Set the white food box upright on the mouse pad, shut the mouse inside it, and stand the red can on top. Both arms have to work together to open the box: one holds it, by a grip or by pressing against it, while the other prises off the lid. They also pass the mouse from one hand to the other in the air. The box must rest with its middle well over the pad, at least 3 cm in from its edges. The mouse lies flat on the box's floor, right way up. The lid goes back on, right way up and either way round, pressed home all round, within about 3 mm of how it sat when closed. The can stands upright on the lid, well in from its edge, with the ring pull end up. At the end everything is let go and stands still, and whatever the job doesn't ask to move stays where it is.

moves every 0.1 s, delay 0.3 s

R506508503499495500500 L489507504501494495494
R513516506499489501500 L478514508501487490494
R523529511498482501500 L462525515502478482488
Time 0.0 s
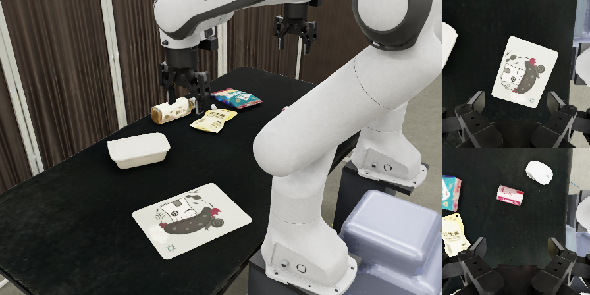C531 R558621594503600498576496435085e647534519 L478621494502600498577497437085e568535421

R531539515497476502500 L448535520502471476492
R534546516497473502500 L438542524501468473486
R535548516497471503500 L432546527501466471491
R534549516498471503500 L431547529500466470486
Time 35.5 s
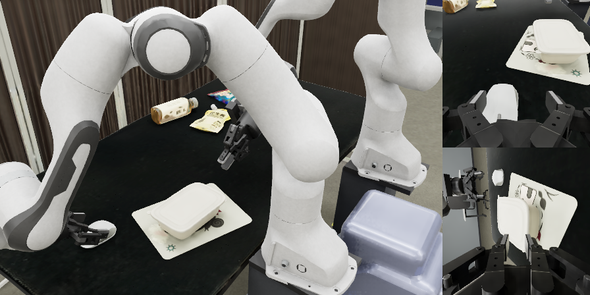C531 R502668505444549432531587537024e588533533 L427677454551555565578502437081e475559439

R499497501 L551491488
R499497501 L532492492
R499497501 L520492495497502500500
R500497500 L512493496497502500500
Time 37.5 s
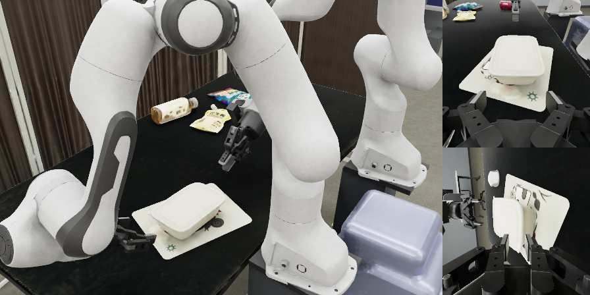C531 R502670506444550434532587538024e587533533 L453674447555551566577500436081e485548437

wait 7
L498500500
L498500500
R498508497496499504500 L500507502499500501475
R497517494492499507500 L502514505498500502475
R494530492488499510500 L504523508496501503460
R492544494487500512500 L507528513496501504460
R489545494490500510500 L510528516496501504460
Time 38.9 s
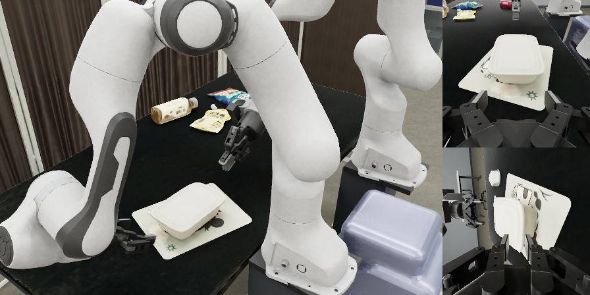C531 R502669505444548432531588536024e586534532 L453675447555551566577500436073e484549438

R485541491494500508500 L511526518497500504460
R481531485498500505500 L512518519499499503460
R478520481500499504500 L513511520501498503469
R479512481500499503500 L513506519502498503479
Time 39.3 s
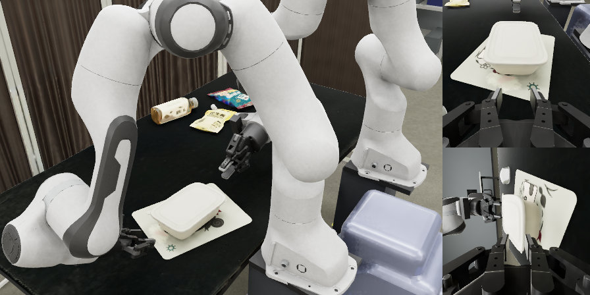C531 R502675503440532427522595523024e575541528 L454683448555556562576498435035e483550439

R481508482 L513503519502498503488
R483509485 L512500518502499503500
R485511486 L511498518502499503500
R488512489 L509496515502498503500
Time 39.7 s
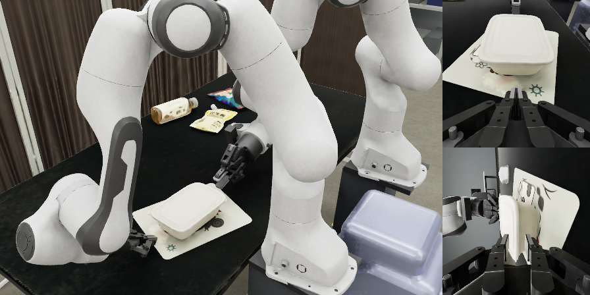C531 R497679499440529426520596522024e568547524 L458688452555557561575497434002e482551441

R491514491 L507495513502498504500
R493514494 L505494510501498504499
R495514495 L503493508501498504499
R495514496502501499492 L502493508502498504499
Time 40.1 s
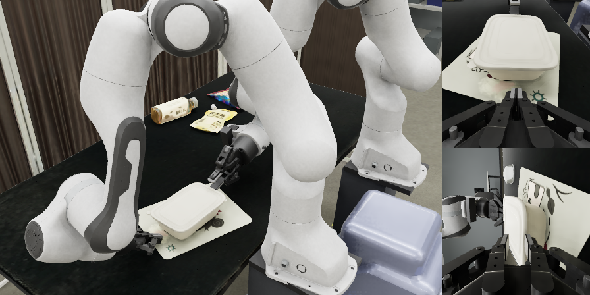C531 R494678496440527425518596521024e567548524 L460689455556557561575497434001e482550442

R496514496502501499492 L502493507502498503499
R496514496502501499479 L502494507502498503499
R496512496502500499484 L502494506501498503499
R497509497502500500488 L502496504
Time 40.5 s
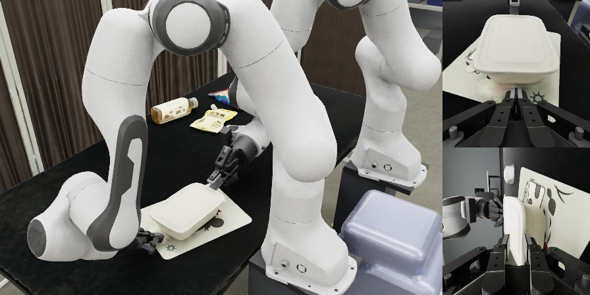C531 R494678495439527425518596521019e567548523 L461689456555557561575497434001e483550442

R498505499 L501497503
R499503499 L501498502
R499503499 L501499502
R499503499 L501500502
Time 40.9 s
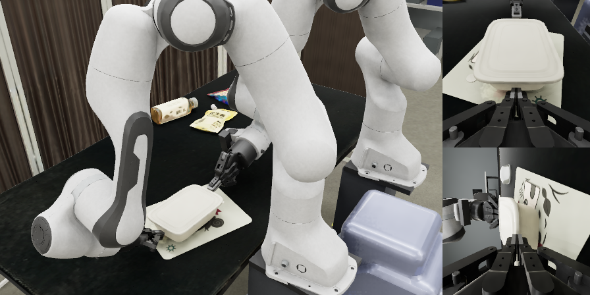C531 R493680494439528426519596521002e566549522 L461688457552558562576500436001e485548442

R499503499 L502501502
R499503499 L502501502
R499503499 L502501502
R500503500501500500514 L500501501
R502503502501500500506 L499501499501501499499
R504503504501500500516 L497501498
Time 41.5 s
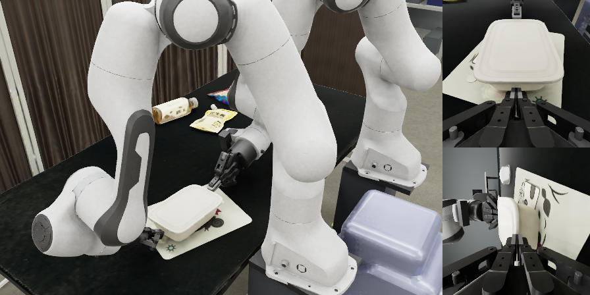C531 R493680494439528426519596521002e566549522 L461687457552559562577500436001e486547442

R506502506501501501511 L496501496
R506499506501501501515 L494501494501502499499
R507497507500501501507 L493501493
R506495506500501502507 L492501492
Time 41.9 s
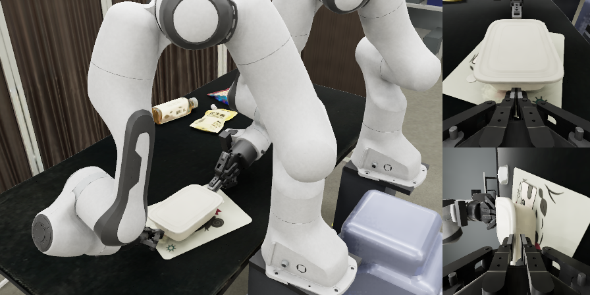C531 R493682495439530426520596522014e566550522 L461687457552559562577501436001e486547442

R505495505 L492502492
R502495502 L492502492
R500495499 L493503492
R497495495 L493503492
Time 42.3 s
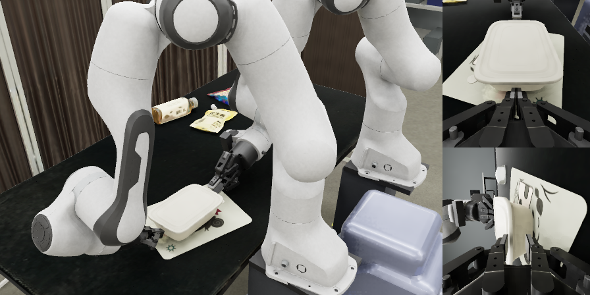C531 R494683495439530427520595522026e565550522 L461687458552558562576501435001e486547442

R495495492 L494503492
R493496491 L495503492
R493497491 L497503492
R495498494 L499502492
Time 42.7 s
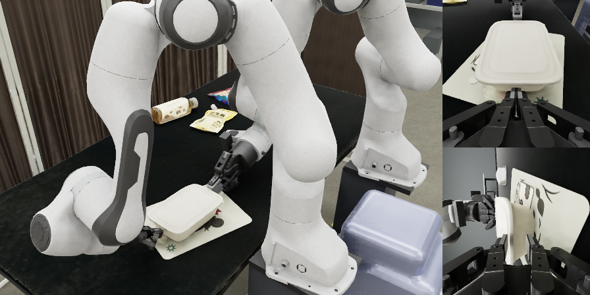C531 R493682494438529427520596522027e565550522 L460686458552558563576501435001e485548442

R497499498 L500501494
L501500497
R500498502
R500498502501500500488
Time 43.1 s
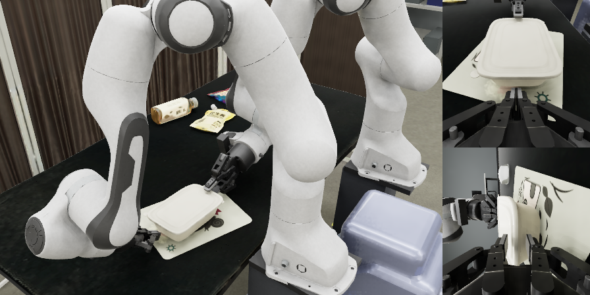C531 R491682492438529427519596522027e565550521 L459687456553558562576501434001e484549442

R500497502500500500488 L501498501
R500497502500500500476
R501496502500500501482
R501496502500500501482
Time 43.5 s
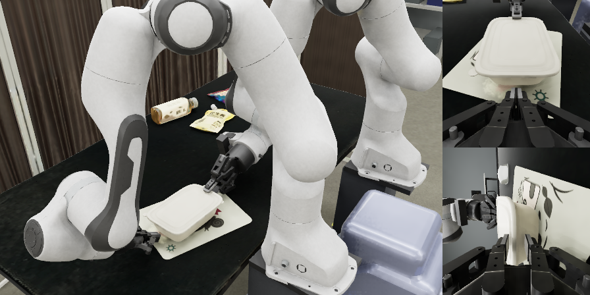C531 R491682491438529427519596522023e565551521 L459688455554557562575500434001e484549442

R501496502500500501482
R501497502
R501497502
R501497502
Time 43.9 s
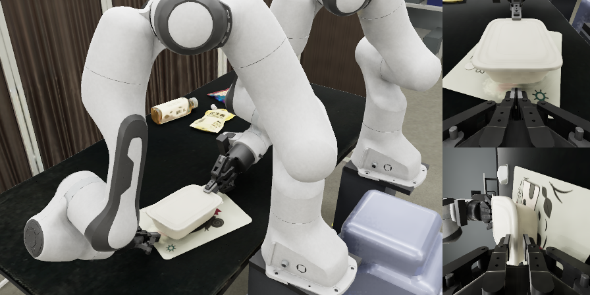C531 R491682491438529427519596522018e565551521 L459688455554557562575500434001e484549442

R501497502
R501497501
R501497501
R502498501
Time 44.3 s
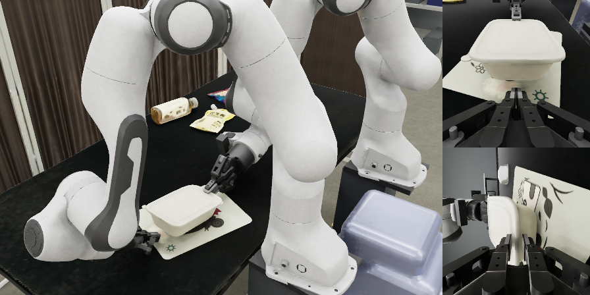C531 R491682491438529427519596522016e565551521 L459688455554557562575500434001e484549442

R502498500
R502499500
hold
hold
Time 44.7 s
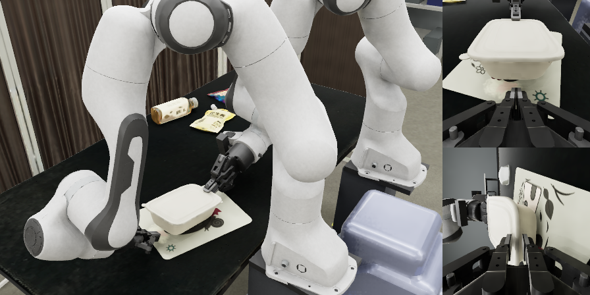C531 R491682492438529427519596522015e565550521 L459687455553558562575501434001e484549442

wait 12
R501497500 L498496499
R501495501 L497490497
R500492500499500501490 L498485498
R500490500 L499480499
R497491496 L505483505
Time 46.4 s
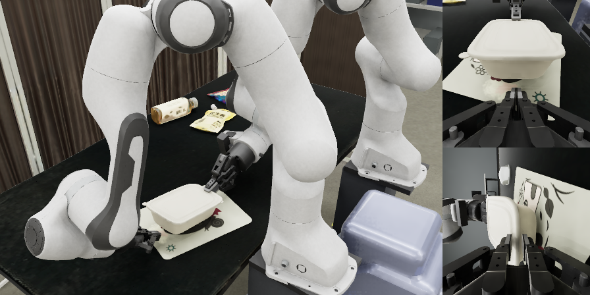C531 R491681492438529427519596522015e566550521 L459687455554557562575501434001e484549442

R494493492 L512486512
R491496488 L518490517500499497499
R489499485 L521494521500499497499
R488499483498500500490 L519497521
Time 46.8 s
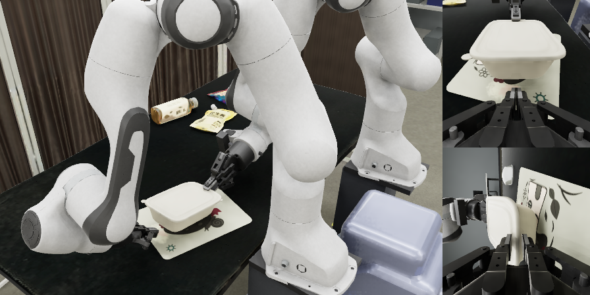C531 R490679491438528427517596522015e567549522 L458684456553559561575502433001e487547442

R487500482498501500487 L516499520
R488496486495501502487 L510502516499497499499
R489492488492501505487 L507504514500496499499
R489486488488501508490 L507507514500496498499
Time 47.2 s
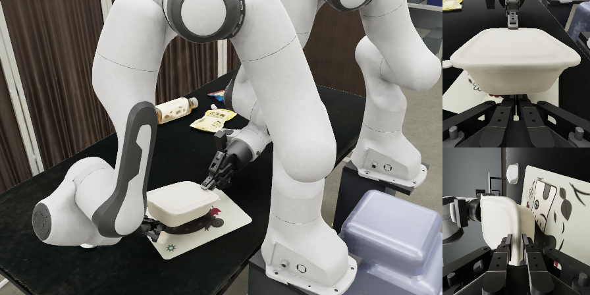C531 R489677489438526426516597521013e567549522 L464682460555558560573501432001e489544443

R489483489486501510490 L508509514501497498499
R489482489486501511490 L509511515502497497499
R489482489486501511490 L510513515502498497499
R489482488486501511490 L510515515502498497499
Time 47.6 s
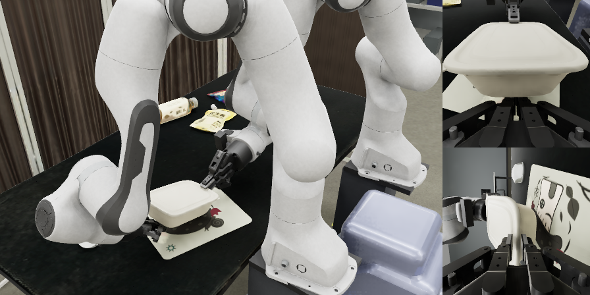C531 R489676489438522425513598517012e566549522 L463683459554560560574501432001e490544443

R490483488487501511490 L510516515502498497499
R490489488490501508490 L509513515503498497499
R490494489493501506490 L509511514503499497499
R490498489495501504491 L507508513503499497499
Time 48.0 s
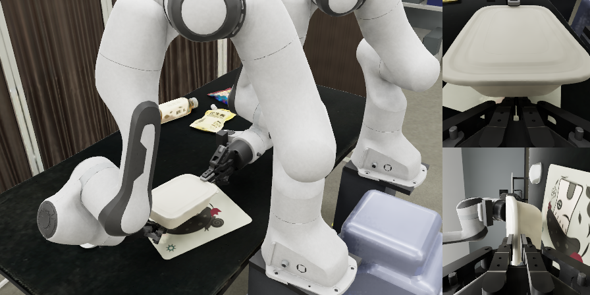C531 R489670489436505423503600504010e563552524 L464685460553561559574500433001e489544443

R490498489496501503491 L506507512503499498499
R493502493498502502495 L502505508504499498499
R497506498499502501495 L497504504504499498499
R501507504499502501495 L491503497504498498499
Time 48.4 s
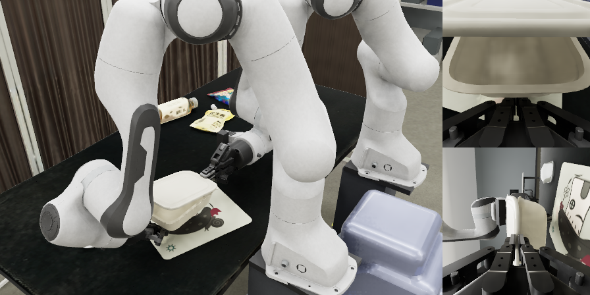C531 R489666489437497423498600497005e561553524 L464687460553561559575499433001e488545444

R505507509 L486502491504498498499
R508508512 L481500485503498498499
R510508513 L479500480503498498499
R510508511 L481500479503499498499
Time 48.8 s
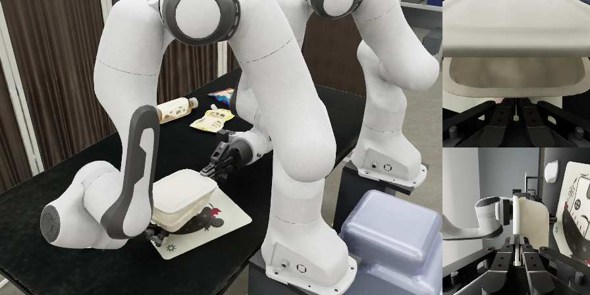C531 R489665488437495423497600496005e561553525 L465688460554560559574499433001e487546444

R508507509 L484500481503499498499
R505507506 L490501487503500497499
R503506503 L494502492503500497499
R502506501 L497503495503500497499
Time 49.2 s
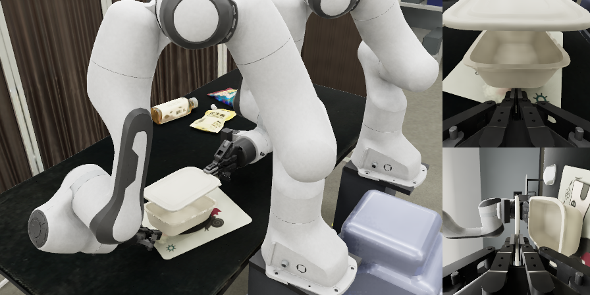C531 R491666492435494424496600495004e560554526 L459687456552560560575500434001e486547442

R502506500 L498503496503500497499
R502506501 L499503496502500498499
R502506501 L499502496502500498499
R502506501 L499502496
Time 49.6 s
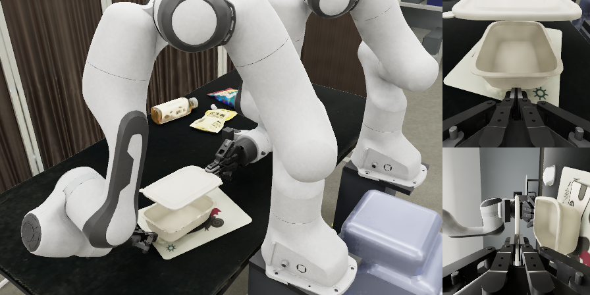C531 R492666493435494424496600495004e560554527 L457687454553560560575500434001e485548442

R501505501 L499502497
R500504500 L499501498
R499502500
R498500500
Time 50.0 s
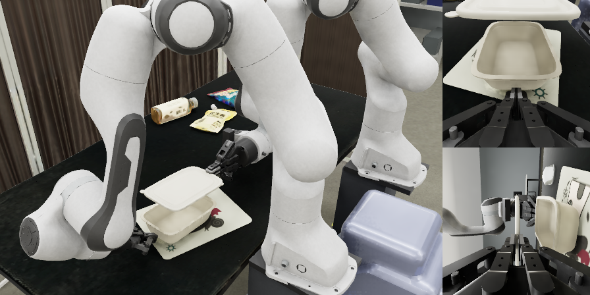C531 R492666493435494424496600495004e560554527 L457687454554559561575500434001e484549441

R497500499
R497499499
R498500499
hold
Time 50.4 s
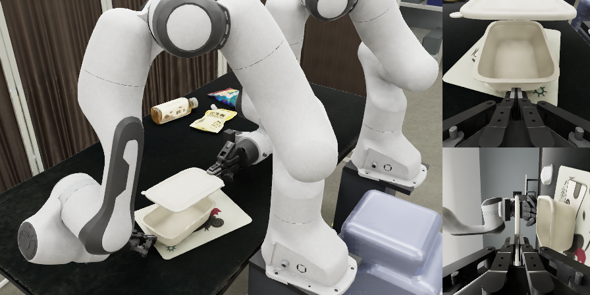C531 R493667493435494424496600495004e559555526 L457688453554558561575500434001e483550441

hold
hold
hold
hold
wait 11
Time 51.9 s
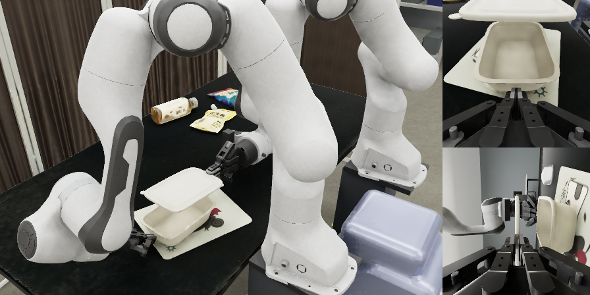C531 R492667493435494424496600495004e559555526 L457687453554558561575500434001e483550441

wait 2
R507499508502500498496 L496495495
R513498516503500497496 L492490491
R523496529506500495496 L486478485497499502499
R530492539507501494496 L480467480495499504499
R535487545508502494496 L469462484490498508514
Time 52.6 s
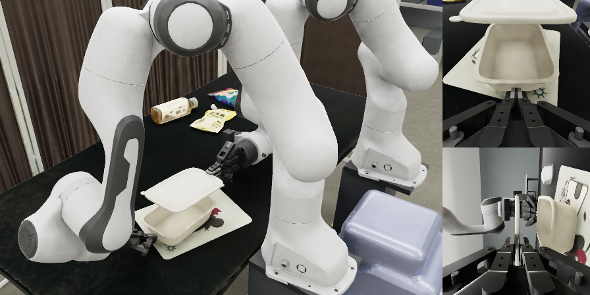C531 R493668493436494423496600496004e559555527 L457687453554558561575500434001e484549441

R537483546508503494496 L461461490485498512513
R539481545508503494496 L449470503479498517536
R540481543508503494496 L441480513474498520527
R540481541507503494496 L439488521472498522540
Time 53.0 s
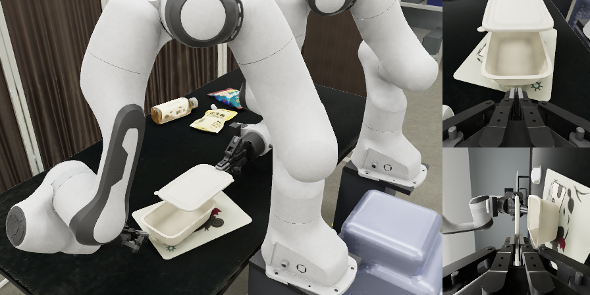C531 R499669501437502422501600501004e561552530 L453681449552562559575501434003e487546440

R540481540507503495496 L438493523471497523540
R535483534506503496496 L445499521473497521540
R529484528504503496496 L451502517476496519540
R520486517502502498496 L467506510484496513537
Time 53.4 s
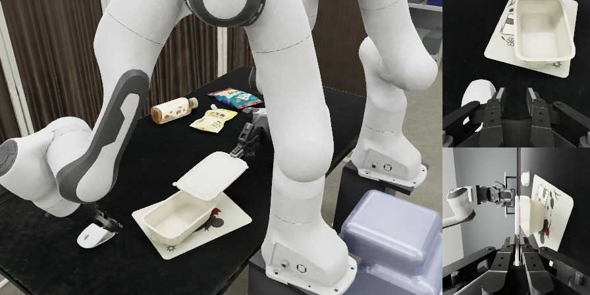C531 R510667516438514423509599511004e570543537 L433673451534586539575501434035e498538446

R513488508 L480509504490497508528
R508491502 L491509497495497503519
R506493500 L496508493497497501511
R505495500 L497507493498497500500
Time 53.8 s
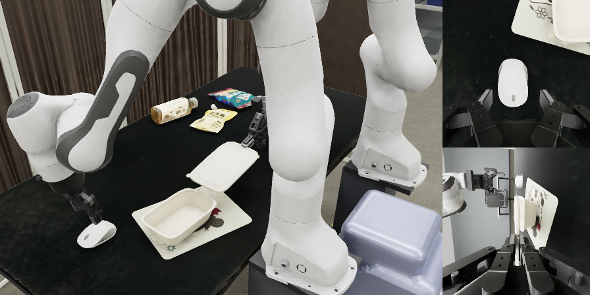C531 R517665525438520424512598516004e578538543 L419672458516597519575501434070e502536451

R505495500 L497507494498497500500
R504494500 L496506494498497500500
R503495500 L496506494498497500500
R501496500 L497506495
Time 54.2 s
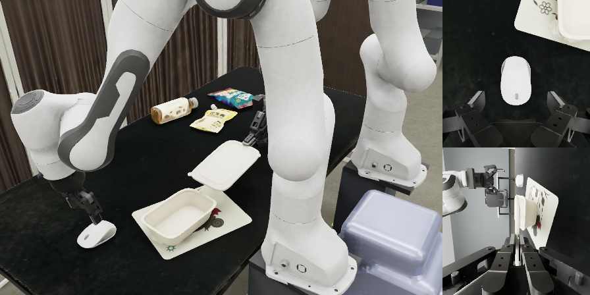C531 R518664525438520424512598516004e579537544 L418673458514598517575501434085e502536452

R500498500 L497505496
L498504498
L498502499
R500502499 L497500500
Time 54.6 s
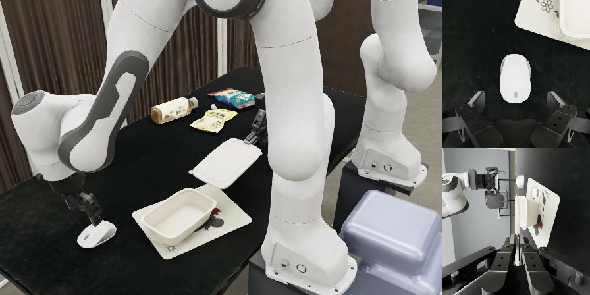C531 R519663525437520425513598515004e582536545 L418674457513598516577500436085e501537452

R500502499 L497499500
R500502499 L497499500
R500502499 L498499501
R500502499
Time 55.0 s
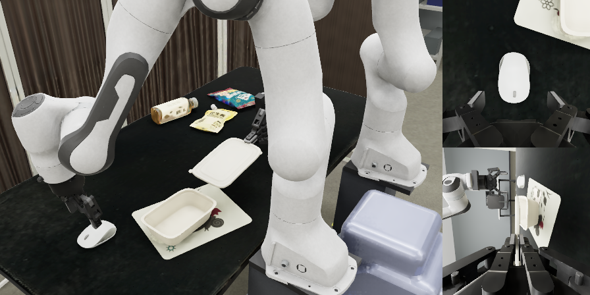C531 R519662525437520425513598515004e583535545 L418675457513598515577500436085e501537452

R499502500
R499502500
R499502501
R499502501
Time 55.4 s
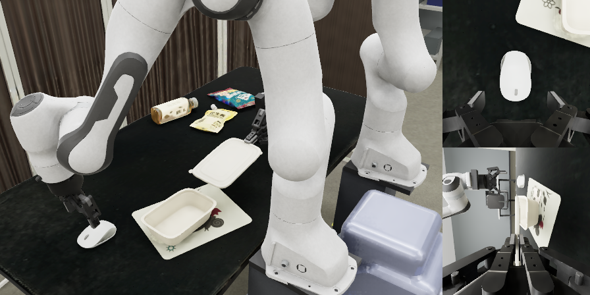C531 R519662525437520425513598515004e583535545 L417675457513598515577500436085e500537452

R499502501
R499502501
R499502501
hold
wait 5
